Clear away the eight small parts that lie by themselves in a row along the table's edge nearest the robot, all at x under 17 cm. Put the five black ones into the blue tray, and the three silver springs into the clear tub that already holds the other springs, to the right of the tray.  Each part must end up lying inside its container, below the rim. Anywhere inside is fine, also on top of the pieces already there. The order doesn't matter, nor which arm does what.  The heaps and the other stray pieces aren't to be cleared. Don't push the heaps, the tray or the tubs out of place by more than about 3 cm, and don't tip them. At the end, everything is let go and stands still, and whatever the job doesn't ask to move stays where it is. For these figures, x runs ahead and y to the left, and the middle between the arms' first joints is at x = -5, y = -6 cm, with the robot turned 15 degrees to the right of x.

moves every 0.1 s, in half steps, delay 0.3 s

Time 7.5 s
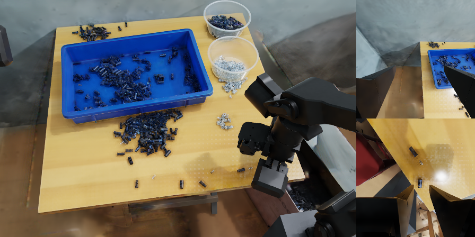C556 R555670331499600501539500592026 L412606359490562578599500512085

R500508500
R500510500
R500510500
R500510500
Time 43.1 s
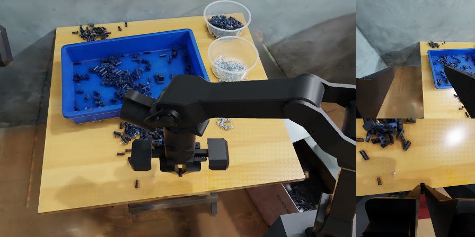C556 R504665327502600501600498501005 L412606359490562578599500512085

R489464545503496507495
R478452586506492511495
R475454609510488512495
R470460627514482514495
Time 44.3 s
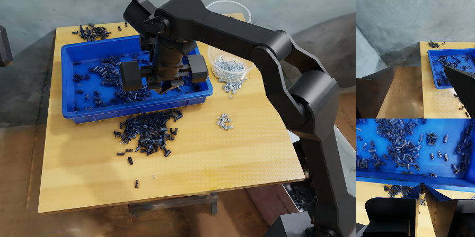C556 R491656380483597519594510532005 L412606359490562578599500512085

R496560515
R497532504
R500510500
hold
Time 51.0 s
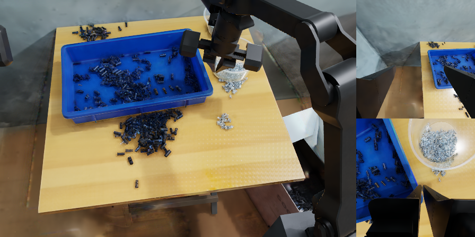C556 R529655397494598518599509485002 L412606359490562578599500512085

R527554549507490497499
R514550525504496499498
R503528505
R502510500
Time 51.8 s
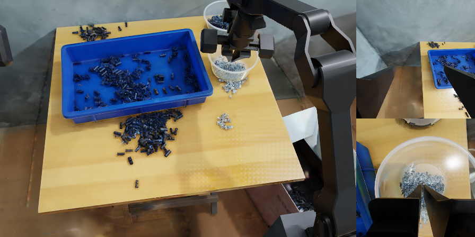C556 R540668413494597524600507497002 L412606359490562578599500512085

R500492500500500500521
R493466491498500500517
R487442480
R462432447495502503500
R442442416491504503500
R429464398489504502500
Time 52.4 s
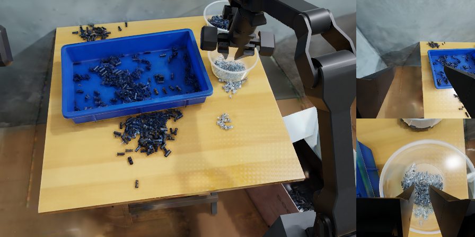C556 R539664412494597523600507497023 L412606359490562578599500512085

R426480391489502502500
R426494389490500500500
R424500389488500500500
R426506391488498498500
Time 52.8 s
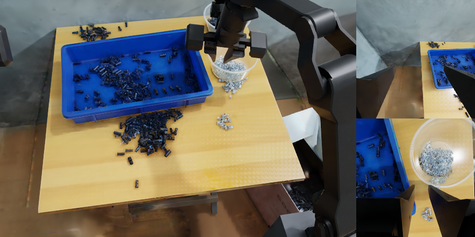C556 R527653396493598518600508494022 L412606359490562578599500512085

R428510391490498498500
R428514391490496496500
R426518391490494496500
R428522391493494495500
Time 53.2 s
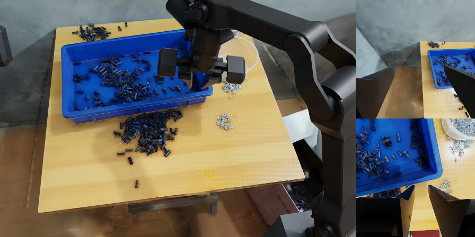C556 R512653374494599511600507495022 L412606359490562578599500512085

R430526392493494495500
R428530393493494493500
R430534394493494493500
R436538405495496493500
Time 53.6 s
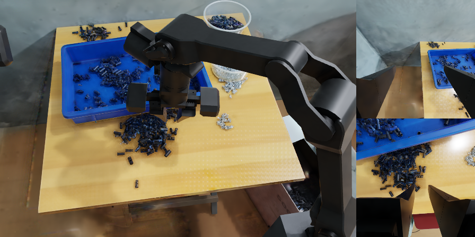C556 R496657349497600505600503499022 L412606359490562578599500512085

R443542414497496493500
R460542443
R474540461498498498500
R488524484
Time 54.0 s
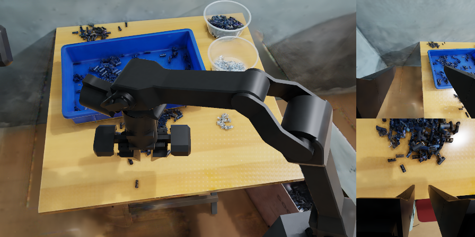C556 R483665330502600501600498502022 L412606359490562578599500512085

R495508493
hold
hold
hold
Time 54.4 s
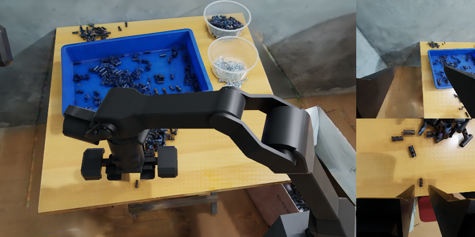C556 R480670325503600501600497503022 L412606359490562578599500512085

hold
R500514500
R500528500
R500530498
R500526498
R500516500
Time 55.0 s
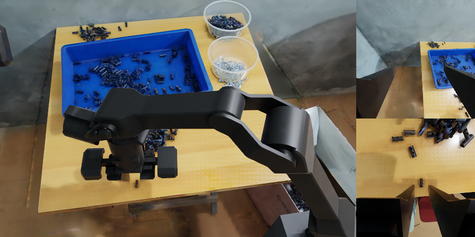C556 R480672325503600501600497503022 L412606359490562578599500512085

R502510498
R502504498500500500477
R502502500500500498478
R502484502500500498492
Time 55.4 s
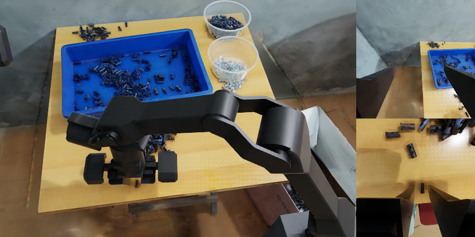C556 R480676325503600501600497503022 L412606359490562578599500512085

R500466502
R499448508500492500500
R497436516500486500500
R500458512500488500496
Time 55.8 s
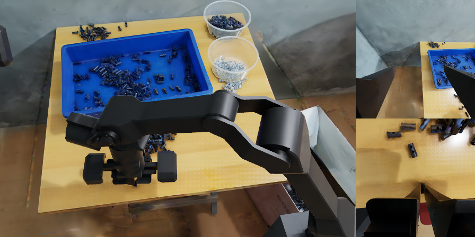C556 R479673325503600501600497503004 L412606359490562578599500512085

R501486504
hold
hold
hold
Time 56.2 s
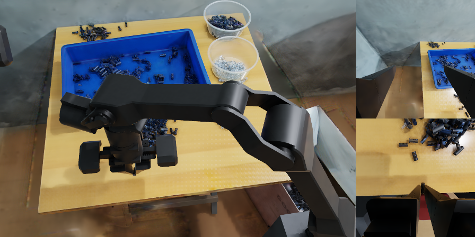C556 R479665327503600501599497510004 L412606359490562578599500512085

hold
R506484527501498504496
R510470550503492507496
R516460592506484511496
R520456615508480513496
R526460630512478512496
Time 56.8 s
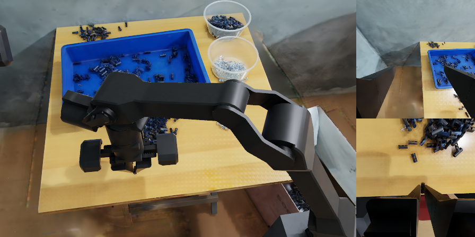C556 R480663332501600501599499512004 L412606359490562578599500512085

R526466630514476512496
R526480632517474509496
R527490634519472507496
R526508632521472505496
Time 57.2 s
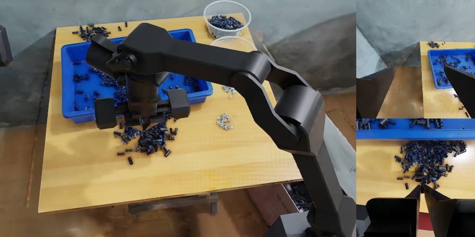C556 R485655356492599508596506527004 L412606359490562578599500512085

R526524630522470503496
R520552602516476501496
R516570577514482500496
R506572539506490501496
